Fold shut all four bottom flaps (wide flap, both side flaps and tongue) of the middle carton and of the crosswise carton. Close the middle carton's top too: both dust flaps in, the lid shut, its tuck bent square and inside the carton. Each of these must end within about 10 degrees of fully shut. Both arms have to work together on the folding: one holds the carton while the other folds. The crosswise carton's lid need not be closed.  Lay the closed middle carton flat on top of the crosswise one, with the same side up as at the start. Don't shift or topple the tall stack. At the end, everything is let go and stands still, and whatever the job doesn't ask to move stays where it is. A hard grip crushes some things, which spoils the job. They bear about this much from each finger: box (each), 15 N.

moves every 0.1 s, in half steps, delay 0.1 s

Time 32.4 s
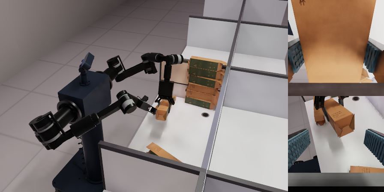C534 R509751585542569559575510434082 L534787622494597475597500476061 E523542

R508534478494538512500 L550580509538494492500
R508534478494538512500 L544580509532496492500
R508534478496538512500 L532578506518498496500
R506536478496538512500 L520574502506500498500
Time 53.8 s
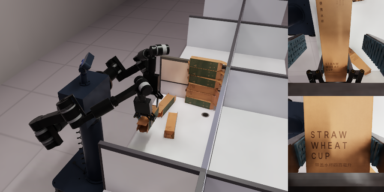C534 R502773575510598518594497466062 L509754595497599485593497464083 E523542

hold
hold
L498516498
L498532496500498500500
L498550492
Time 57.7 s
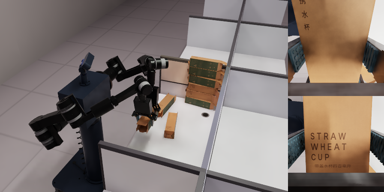C534 R502773575510598518594497466082 L508774592498599485594497466061 E523542

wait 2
R498484498
R496468494
R494442490
R492422486502500500500
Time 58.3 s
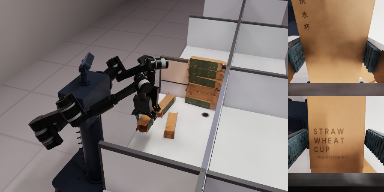C534 R501768574510598517594497466082 L508774592498599485594497466061 E523542

R492432488512500496500 L502502504
R494450488518500494500 L504500508496500502500
R500458492522500492500 L506500518490500504500
R502462504526500490500 L510500528486500504500
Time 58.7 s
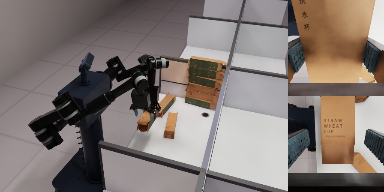C534 R500755571512596526594497466082 L509774593497599483594497466061 E523542

R504462512524498492500 L514498534484498506500
R506458516522498494500 L515498538482498506500
R508456524522498494500 L515498540480498506500
R510454526522500492500 L517498540480500508500
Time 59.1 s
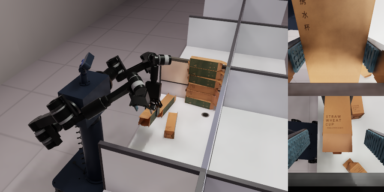C534 R501747575517589543594498467082 L511774600493596471594496466061 E523542

R510454528522500492500 L517496538482500508500
R510452530520498494500 L515496538482498508500
R512458532520498494500 L515498538480498508500
R512464534522498494500 L515498538480498506500
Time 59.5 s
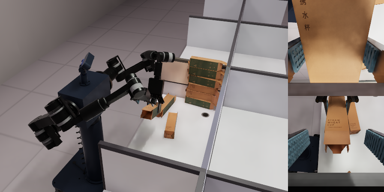C534 R503737581521580556594498467082 L514773608488590458594497467061 E523542

R512470532522498494500 L515498540482498506500
R512474532522498492500 L515496538482500508500
R510478528522500492500 L514496534482500508500
R510480524522500494500 L512498532484498506500
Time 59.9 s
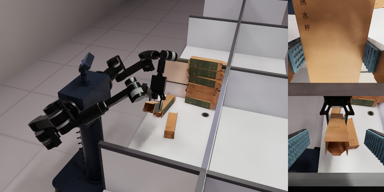C534 R506730588525569568595498468082 L517772616483583447594497467061 E523542

R510498526514500496500 L508500522490498504500
R512514532 L506500514494498502500
R510518526 L502500506
R506516518
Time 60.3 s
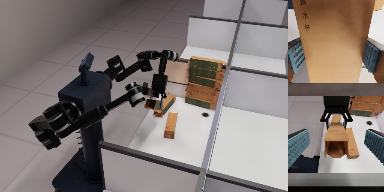C534 R508730594527562574595498468082 L518772620482579441595497468061 E523542

R502510508
R500504502
hold
hold
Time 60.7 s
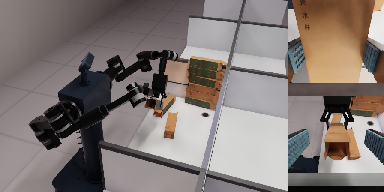C534 R508732596526562574595498468082 L518772620482579441595497468061 E523542

hold
R502506506500500500460
R504510512502498500460
R508518520502498500460
R510524526502500500466
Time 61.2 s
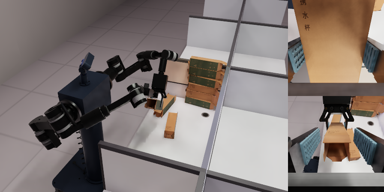C534 R509733597526562574595498468044 L518772620482579441595497468061 E523542

R508526526502500500485
R508524522
R502526502
R496528486
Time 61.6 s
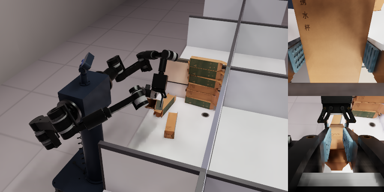C534 R511738602526561575595498468019 L518772620482579441595497468061 E523542

R498528484
R498530490
R500532498
R502530502
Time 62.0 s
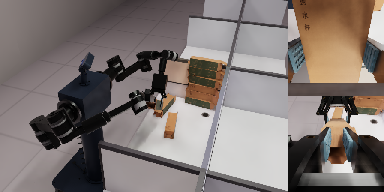C534 R510744600526561575595499469019 L518772620482579441595497468061 E523542

R502526506
R504522506
R504516510
R504512512
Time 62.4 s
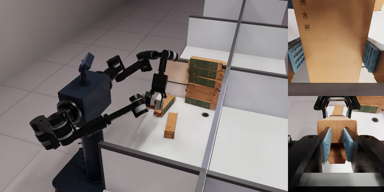C534 R511749601526561575595499468019 L518772620482579441595497468061 E523542

R502508510
R502506508
R500504506
R498502504
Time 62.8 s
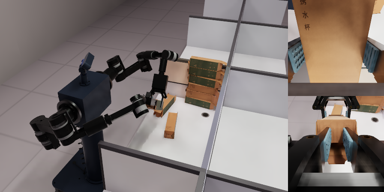C534 R512750602526561575595498468019 L519773621482579442595498469061 E523542

hold
L498496498
L500496498
hold
L498498496
L498498496
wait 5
R496500494500500500490
R494498484500500500490
R492496472500500500492
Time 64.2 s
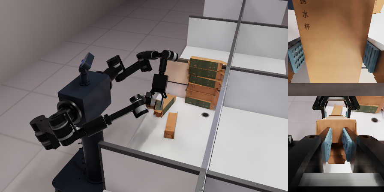C534 R512750602527560575595499468012 L519773621482579441595498468061 E523542

R488494464
R490498470
R494506480
R496510486
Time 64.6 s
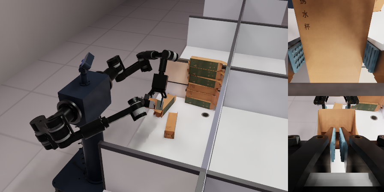C534 R510750596527560575595498468006 L518773620482579441595498468061 E523542

R498512490
R498512492
R498512492
R498508492
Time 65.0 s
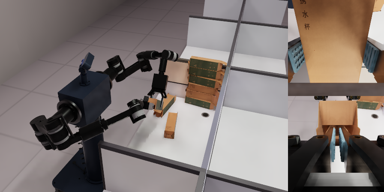C534 R509752594526560575595499468006 L518773620482579441595498468061 E523542

R498506494
R500504496
hold
R500494502
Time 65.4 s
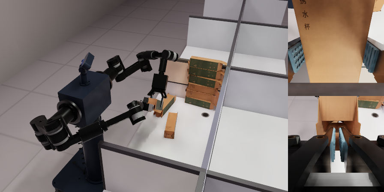C534 R508754593526561575595499468006 L518773620482579441595498468061 E523542

R500490502
R498480496
R498470492
R496474492
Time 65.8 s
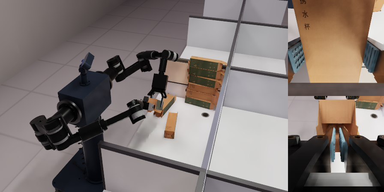C534 R508751592526560575595498468006 L518773620482579441595498468061 E523542

R496480492
R498490496500500500540
R500498498500500500540
R500500500500500500540
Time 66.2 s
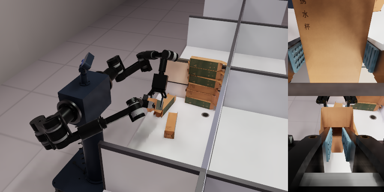C534 R508748591526561575595498468026 L518773620482579441595498468061 E523542

R500500500500500500540
R500500500500500500537
R500500500500500500525
R500500500500500500510
